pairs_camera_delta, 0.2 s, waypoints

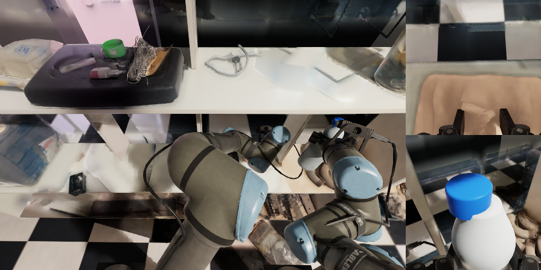R 441 12 639, 43 -27 86, 86 40 -31, 57. L 293 94 986, 1 29 96, 100 1 -1, 42. Camera 868, 0 -60 -80

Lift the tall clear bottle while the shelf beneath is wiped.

R: position x=+0 y=+0 z=+0 grip=-40 | L: position x=-1 y=+14 z=-9 rotation rx=-0.1 ry=+0.0 rz=+0.1 grip=-41
